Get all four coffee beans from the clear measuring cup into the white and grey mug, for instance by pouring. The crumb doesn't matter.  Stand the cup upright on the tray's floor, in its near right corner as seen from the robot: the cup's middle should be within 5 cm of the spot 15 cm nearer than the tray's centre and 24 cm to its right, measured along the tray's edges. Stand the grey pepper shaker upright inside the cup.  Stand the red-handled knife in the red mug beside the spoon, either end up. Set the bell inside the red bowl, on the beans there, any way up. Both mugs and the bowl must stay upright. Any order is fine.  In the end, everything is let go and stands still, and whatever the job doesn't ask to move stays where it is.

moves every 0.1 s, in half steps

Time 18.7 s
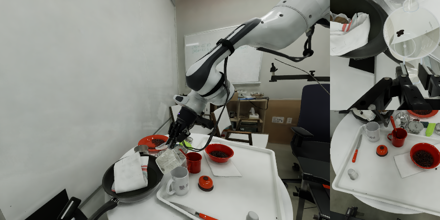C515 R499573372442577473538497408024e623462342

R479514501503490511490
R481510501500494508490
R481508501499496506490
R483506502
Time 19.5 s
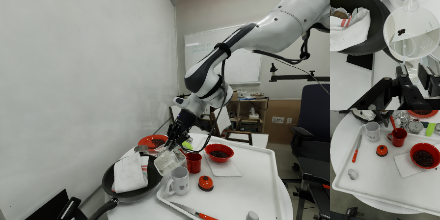C515 R498575371440575472542500409024e622464344

R491500504
R496498501
hold
R503498497
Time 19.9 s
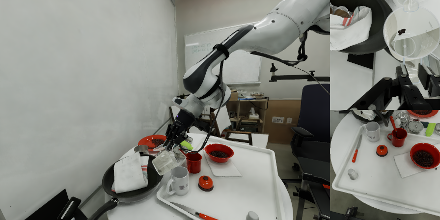C515 R496575372439574472541500409024e621465345

R503498497
R505498497
R505498497
R505498497
R505498497
R505498497
R505498497
R506500500500500502490
R510500501499500506490
R519502505497500514490
R529506509493502521490
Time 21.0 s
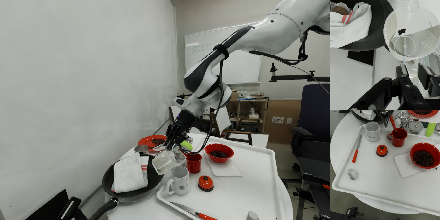C515 R496574372436572471541500409024e622464346

R542510515490502531490
R549516519486502538490
R555520520484502546490
R554522522482502547490
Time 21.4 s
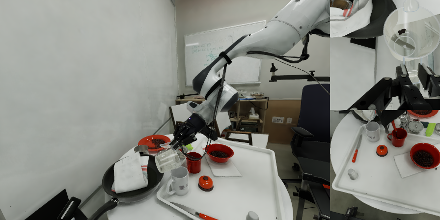C515 R503575375422553467539501408024e629465353

R552524521481502549490
R548524520480500547490
R532520512485500533490
R525520506486500530490
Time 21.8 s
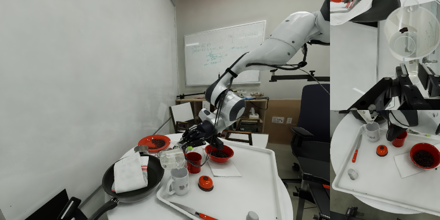C515 R511577379412531464538501407024e635469363

R520516501487498528490
R519516499487498526490
R516518500491498520490
R516520502492500516490
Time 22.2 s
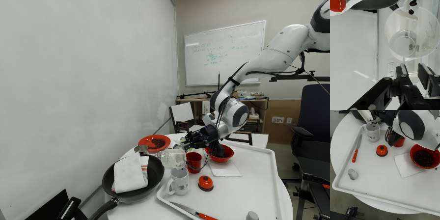C515 R514578380409517463538502408024e637474369

R514520501492500515490
R514520501490500514490
R514520501491500512490
R514522501493498513490
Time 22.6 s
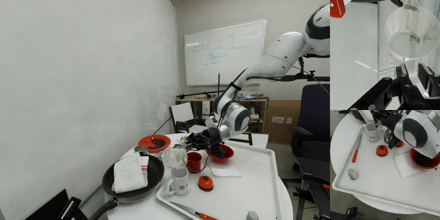C515 R516578381408508463537501407024e639477372

R512522503493498511490
R508522502496498507490e488522514
R504522499e486516507
R501520496
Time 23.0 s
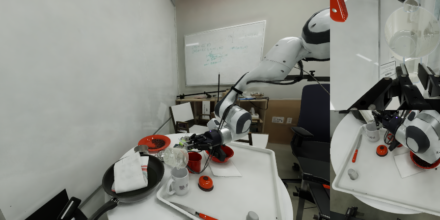C515 R518579382407502463537501407024e640480375

R498518493
R494518492
R496518493
R495516495
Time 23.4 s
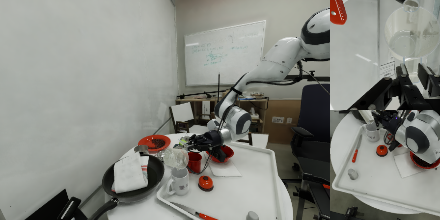C515 R518580381407503463537501407024e639480374

R497512497
R500508500
R501504502
hold
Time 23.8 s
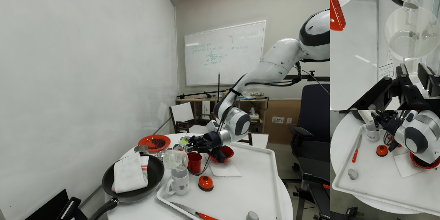C515 R517581381408503462538501407024e638481374

hold
hold
hold
hold
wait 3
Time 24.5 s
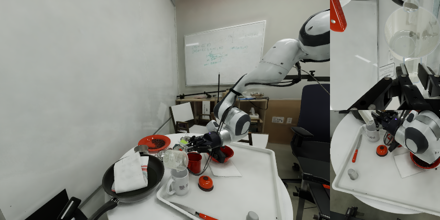C515 R517581381407503462538501407024e638481375

hold
R502488499501500496490
R502478499501500494490
R508454502504502484490
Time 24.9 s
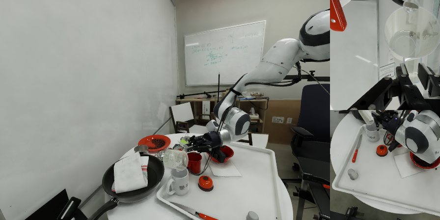C515 R517581381407503462538500407024e638481374

R512432503506502475490
R535424509510504461490
R557424510515506450490
R587444516516508444490
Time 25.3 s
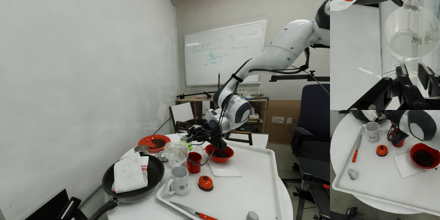C515 R518571385409518464536496407024e640469365

R605466518517508442490
R594486511514508454490
R599500517514508454490
R602510522512508453490
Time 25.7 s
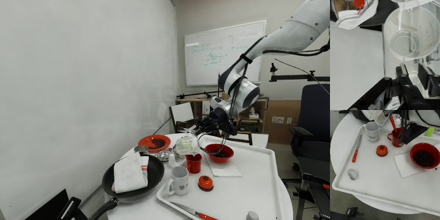C515 R530567389414540468533494406024e644457351

R586512518510506461490
R589508524510508459490
R594510528513508456490
R581508523512508462490
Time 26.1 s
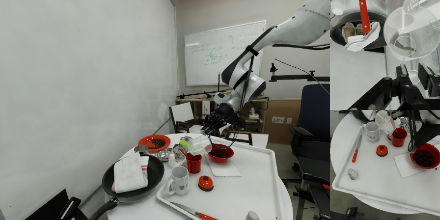C515 R541569393423558471529491405024e646453344

R584508525512508460490
R590510527513508458490
R579512524511508464490
R582512527514508462490
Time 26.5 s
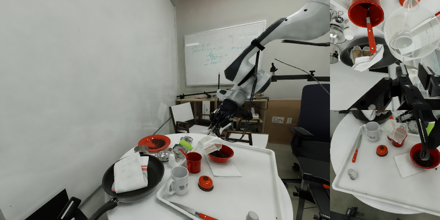C515 R552571398435572475525489404024e648451339

R588516528515508458490
R577514523513508464490
R580514526513508464490
R583518529514508462490
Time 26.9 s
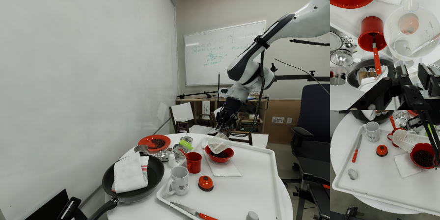C515 R563574402449584480521489403024e649450337

R579518528513506464490
R581518531513508464490
R583520531514508462490
R577520530513506466490
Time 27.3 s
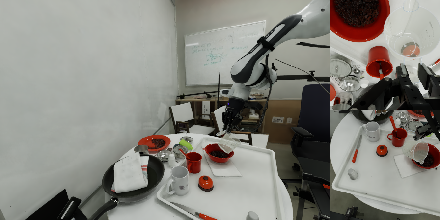C515 R573577407464592484517489402024e650449336

R579520530515506467490
R580522533515506465490
R579524532515506467490
R576526534513506466490
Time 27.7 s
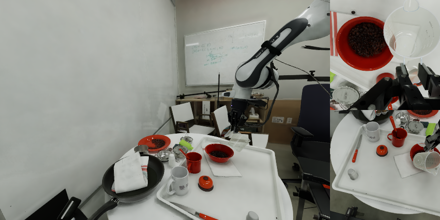C515 R586580412482598489512491401024e650449337

R576530534512506468490
R576532534510504468490
R576536534508504467490
R576538534506504467490
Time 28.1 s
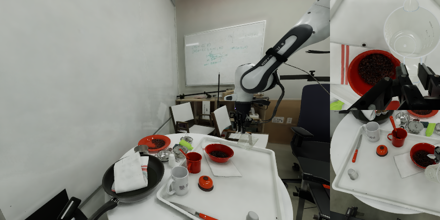C515 R599584418500600496508496400024e651450339

R576538536506504467490
R546526528506502477490
R543534527506502477490
R544544530505504472490
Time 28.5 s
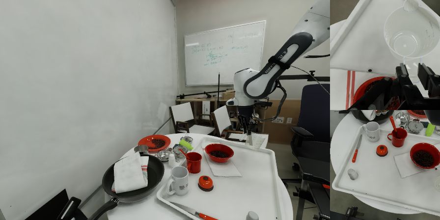C515 R612590422517599499505498400024e650452344

R548552531506504468490
R544568530506504468490
R536578530506504468490
R529580526505502470490e445550562
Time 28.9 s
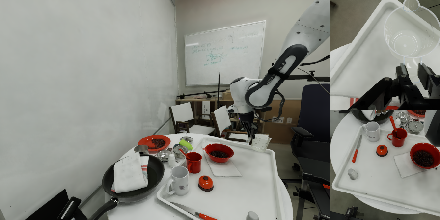C515 R621598425533594502502501400024e647456350

R517568523504502476490e448546551
R506558518502500482490
R500548515503500488490
R499540512502498490490
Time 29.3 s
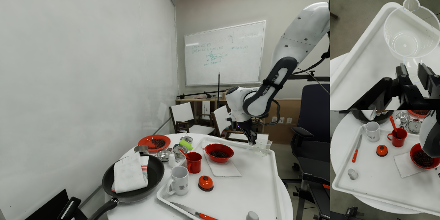C515 R623607427541591502500503400024e641462356

R498532510501498494490
R496528509
R492526506
R492526506
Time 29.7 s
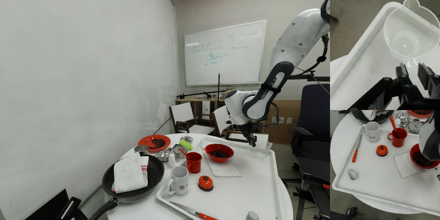C515 R624610428543590502500502400024e639464359

R490526506
R488526505
R488524505
R486520505
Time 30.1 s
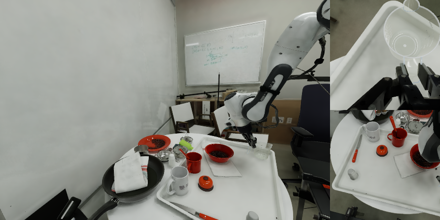C515 R625613428544590502500502400024e638465360

R486516505
R486512505
R486510505
R488510505
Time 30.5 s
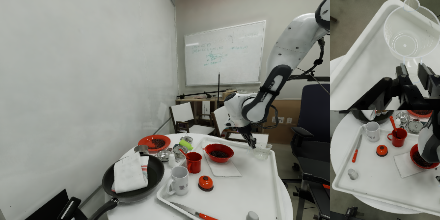C515 R624613428544590502500502400024e638466361

R489510503
R491510502
R494508500
R496506501
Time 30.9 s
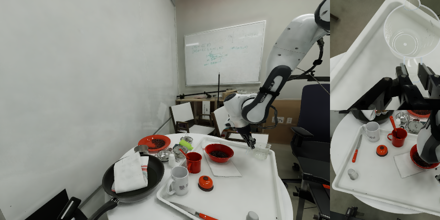C515 R623614428544590503501503400024e637466361

R498506501
R500504502
hold
hold
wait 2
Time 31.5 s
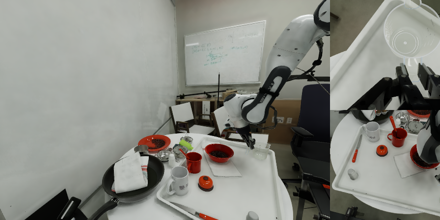C515 R623615428543590504502503400024e637466361

R502500499500500500540
R502500499500500500540
R502500499500500500540
R503496497500502498533
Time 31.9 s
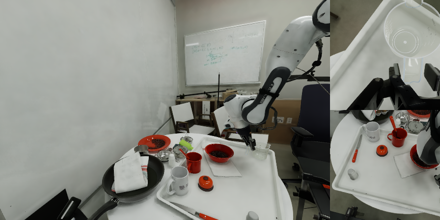C515 R623616428543590503502503400043e637467361

R502492499500500498524
R500490500500500498514
R500490500500500498505
R500490498
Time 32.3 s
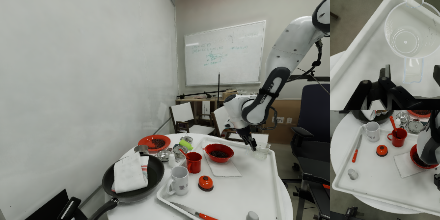C515 R623616429543590504501503400066e637467362

R503492497
R503492497
R503492497
R501492496
R499494496
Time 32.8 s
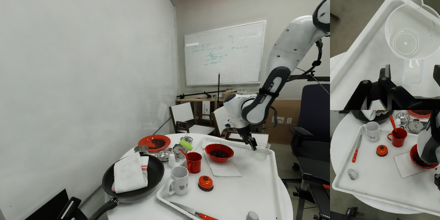C515 R623615429543590504501503400066e637467361

R499496496
R497490495
R497482495
R491456496
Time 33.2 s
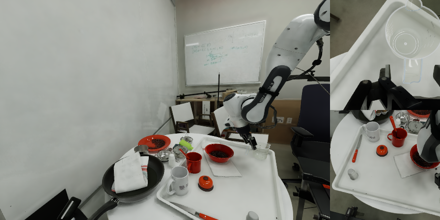C515 R623613429544590504501504400066e637466360

R487432495
R471412468499504506500
R457400442499510512500
R451424415499512514500
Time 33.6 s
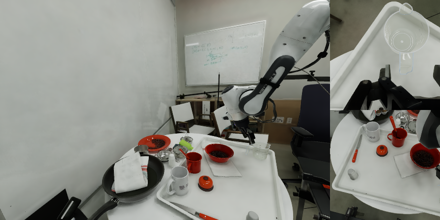C515 R618601427543590504498506400066e640460354

R453450401498512516500
R456474396499514514500
R470492416497512512500
R467500419499512512500
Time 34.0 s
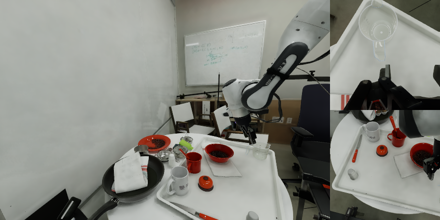C515 R612596414539592502493505400066e642455345

R462506420499512514500
R454508414500514516500
R460506430500512515500
R458504428502512515500
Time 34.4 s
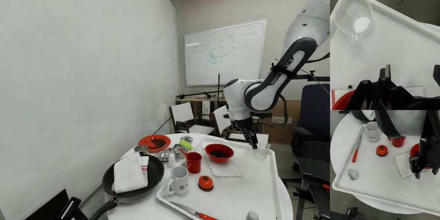C515 R607597404536593500488505401066e642453341

R457504425502512517500
R451504415501514519500
R460504430502512515500
R458502430502512515500
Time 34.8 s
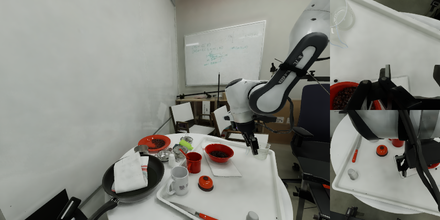C515 R601597393531595499483505402066e643451337

R455502427502514517500
R451504417502514517500
R459502432502512515500
R459502432502512515500
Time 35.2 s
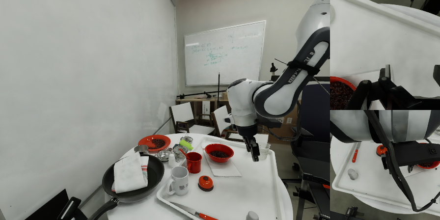C515 R594598381526596499477506403066e643450332

R456502429502514517500
R452502422502516517500
R459500434502512515500
R457500431502512515500
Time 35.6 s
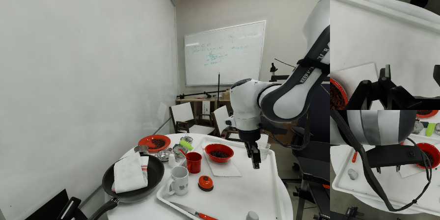C515 R588598371522598499471505404066e643449328

R456500429502514515500
R452502422502516517500
R458500436500512515500
R459500434500512515500
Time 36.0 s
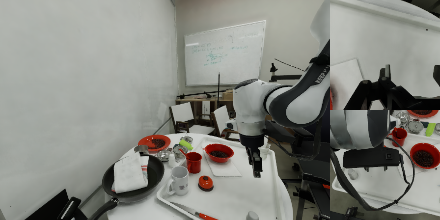C515 R582599360517599499466505406066e643448325

R456502431502514515500
R449504423502516517500
R458502436502514515500
R458508436500514515500
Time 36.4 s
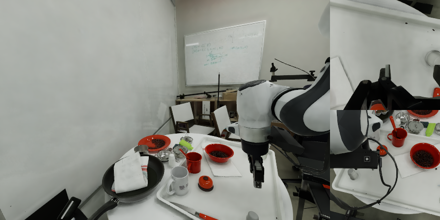C515 R576599349512599499460504408066e642448322

R458514438502514515500
R457518435500514515500
R461520443500512515500
R465526452499512512500
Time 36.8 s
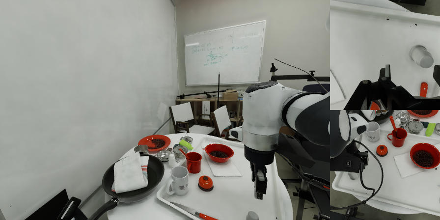C515 R571601340507600500455503411066e640448321

R470530464499510510500
R472532472498508510500
R475530475498506508500
R476528480498506508500
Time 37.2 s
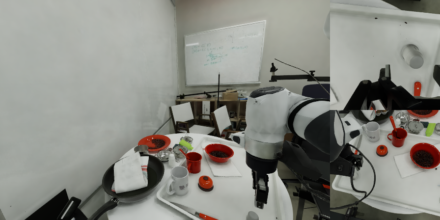C515 R569603336504600501452503412066e638449322

R478524482498506508500
R479522486498506508500
R480522489499504506500
R482524491499504506500
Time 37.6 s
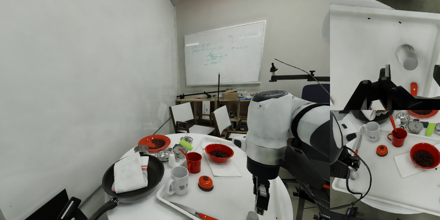C515 R568605333503600501451502413066e636450323

R483520496499504506500
R482516498499504506500
R483512502499502506500
R485510502
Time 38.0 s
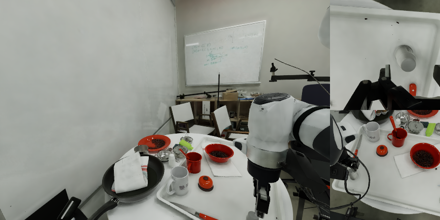C515 R567607332502600501450502414066e634451324

R484510504
R487510503
R489510503
R491508502
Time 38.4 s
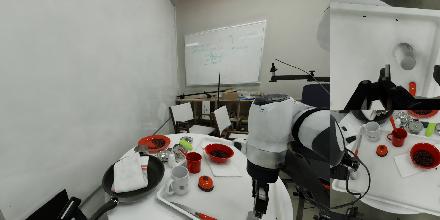C515 R566608332500600501449501414066e633451325

R494504500
R496500501
hold
hold
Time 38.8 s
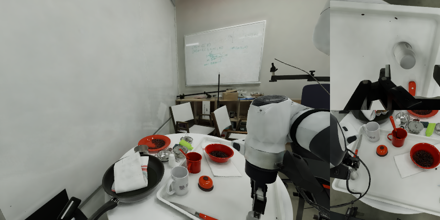C515 R565608333500600500449500414066e632452325

hold
hold
hold
R502520499500500500488
R504542499500500500488
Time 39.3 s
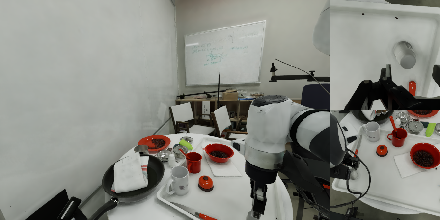C515 R565609333499600501450500414059e631452326

R504558499498500500490
R503568497
R499558498
R495544497
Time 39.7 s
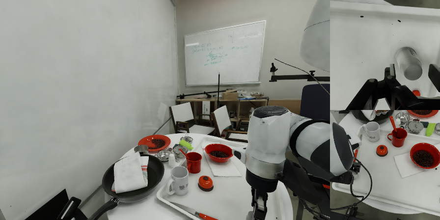C515 R567616333500600500450500414054e625456329

R492526498
R492512498
R494504500
R496502501
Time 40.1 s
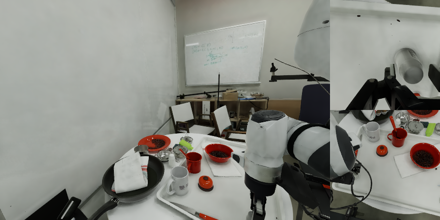C515 R566619332500600500450500414054e623457330

R498502501500502500460
R498502500500502500460
R500504500500500500460
R500504500500500500460
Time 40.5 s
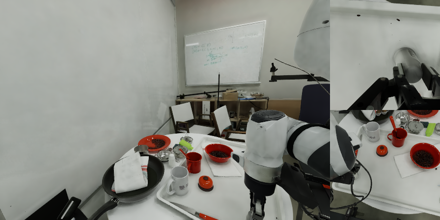C515 R566619332500600500449500414030e623458330

R500504500500500500469
R500504500500500500472
R500504500500500500472
R500504500500500500472
